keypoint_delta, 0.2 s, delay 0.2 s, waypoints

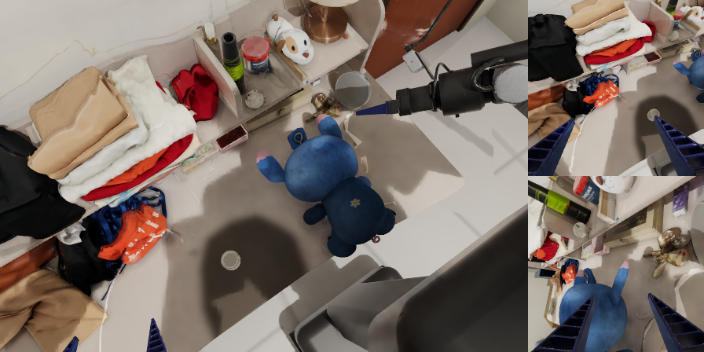R 235 705 405, -85 50 14, 51 73 47, 69. L -204 509 -51, -18 58 79, 98 2 21, 103. Camera 854, 0 94 33, 100 0 0

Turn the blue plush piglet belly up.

R503513503502497490490497470
